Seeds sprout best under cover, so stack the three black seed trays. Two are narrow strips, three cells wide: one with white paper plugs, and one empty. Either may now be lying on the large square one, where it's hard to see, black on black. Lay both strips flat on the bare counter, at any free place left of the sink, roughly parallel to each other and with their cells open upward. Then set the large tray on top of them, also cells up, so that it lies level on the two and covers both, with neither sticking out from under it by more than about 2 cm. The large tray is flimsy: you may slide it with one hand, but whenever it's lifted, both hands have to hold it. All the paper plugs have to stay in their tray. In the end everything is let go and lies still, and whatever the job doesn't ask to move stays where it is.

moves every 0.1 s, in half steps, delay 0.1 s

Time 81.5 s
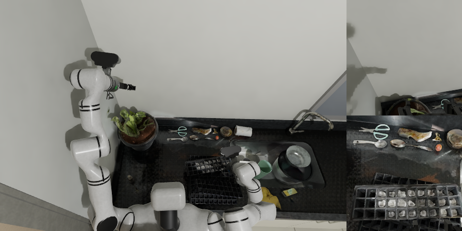C556 R567778347491593536598503518047e592741288 L447676404511579561598501481062e438647316

R496506487494502499500e522480500
R494506489494500499500e530474499
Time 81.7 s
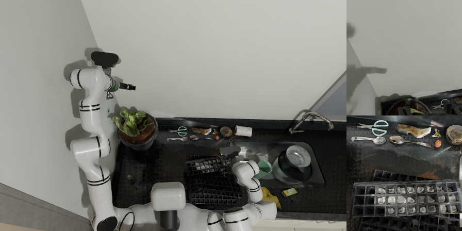C556 R566779346491594533599504517047e594739288 L447676404511579561598501481062e438647316

R502504489493500497500
R501502492
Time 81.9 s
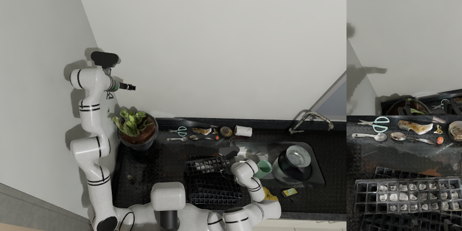C556 R566779345492595531599503517047e596737288 L447676404511579561598501481062e438647316

R499502494e514484499
Re516486497
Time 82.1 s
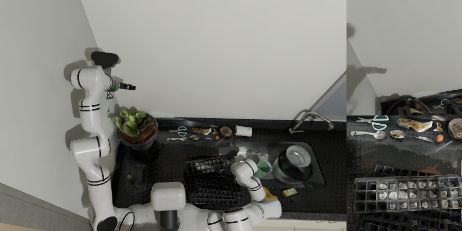C556 R566780344492595531599503517047e597737288 L447676404511579561598501481062e438647316

R504500499
hold
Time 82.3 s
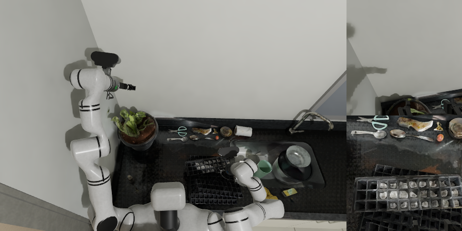C556 R566780344492595531599503517047e598736288 L447676404511579561598501481062e438647316

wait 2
R499516518
R498534537504498501500
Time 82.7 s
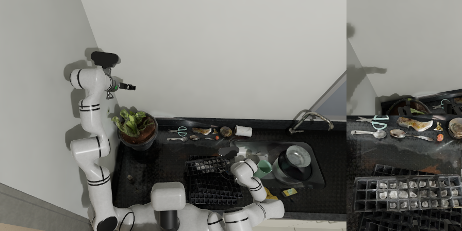C556 R567781345492595531599502517047e597736287 L447676404511579561598501481062e438647316

R494544548507500503500
R496550547505502503500e490516488
